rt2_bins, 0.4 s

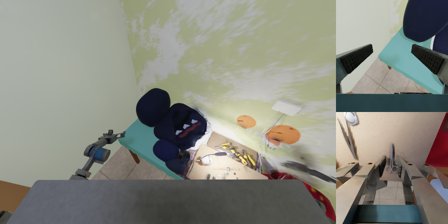R 135 -556 21, 1 0 -100, -46 -89 0, 26. L 570 403 223, 75 1 -67, 2 -100 0, 93. Base. Camera 51 -1 1011, 69 0 -73, 0 -100 -1

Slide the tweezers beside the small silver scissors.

0 128 129 144 128 128 146 163 128 128 128 128 128 128 1 128 128 128
